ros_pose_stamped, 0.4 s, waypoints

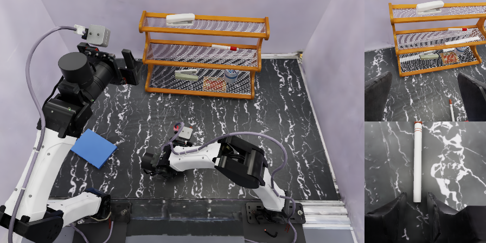R 229 23 19, 79 -25 -57, -29 -96 2, 30. L 324 176 428, 93 -34 -11, -33 -94 12, 92. Camera -189 4 946, 52 2 -86, 1 -100 -2
right_pose: {position: {x: 0.2289, y: 0.0227, z: 0.0190}, orientation: {x: 0.875, y: -0.128, z: 0.460, w: 0.076}}
right_gripper: {position: 0.0305}
left_pose: {position: {x: 0.3239, y: 0.1764, z: 0.4283}, orientation: {x: 0.739, y: -0.085, z: 0.650, w: 0.156}}
left_gripper: {position: 0.0918}

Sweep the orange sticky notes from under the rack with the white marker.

right_pose: {position: {x: 0.2272, y: 0.0231, z: 0.0183}, orientation: {x: 0.878, y: -0.128, z: 0.455, w: 0.076}}
right_gripper: {position: 0.0198}
left_pose: {position: {x: 0.3238, y: 0.1764, z: 0.4285}, orientation: {x: 0.739, y: -0.085, z: 0.650, w: 0.156}}
